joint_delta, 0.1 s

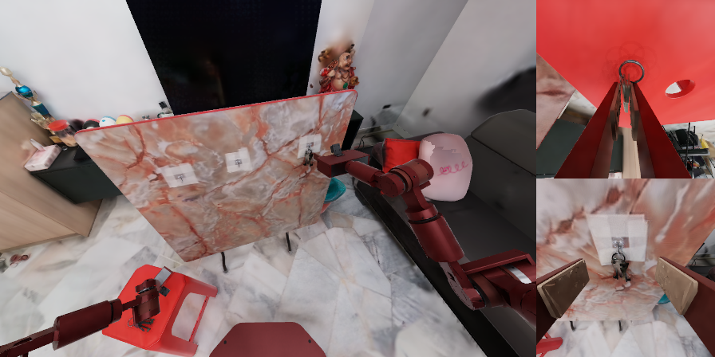R joints -41 71 67 -100 20 57 11, 740 -217 519, 86 27 -42, 30 -95 1, 65. L joints 49 64 -8 -59 -16 55 53, 402 484 32, 17 31 -93, -87 49 0, 7. Base. Camera 226 0 975, 66 -1 -76, -1 -100 0

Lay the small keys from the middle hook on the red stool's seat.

R500500500500500500500499 L504517512525519487485493 B500500500
